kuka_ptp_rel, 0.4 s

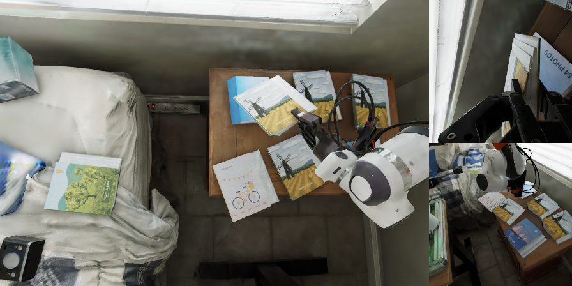R joints -33 35 27 -129 141 144 85, 611 25 132, 79 37 -49, -39 -32 -86, 21. Camera 427 323 876, 15 -9 -98, -5 -100 8

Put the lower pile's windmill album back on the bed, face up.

PTP_REL {A1 7.87, A2 7.03, A3 0.64, A4 9.19, A5 -14.07, A6 -0.36, A7 -2.16}
GRIP(0.3)
